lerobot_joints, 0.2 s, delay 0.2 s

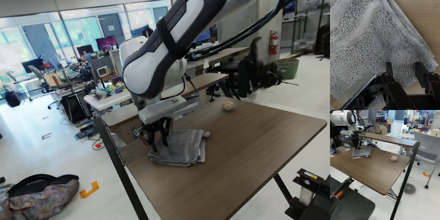R joints 9 71 17 -59 -21 127 28, 716 254 37, -1 0 -100, 1 100 0, 40. Camera 260 435 381, 82 -41 -40, -52 -83 -20
{"j1.pos": 9.1, "j2.pos": 71.2, "j3.pos": 16.7, "j4.pos": -58.9, "j5.pos": -20.7, "j6.pos": 127.3, "j7.pos": 27.9, "grip.pos": 45}

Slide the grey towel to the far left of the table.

{"j1.pos": 10.0, "j2.pos": 72.9, "j3.pos": 15.8, "j4.pos": -56.3, "j5.pos": -20.3, "j6.pos": 127.0, "j7.pos": 27.3, "grip.pos": 45}
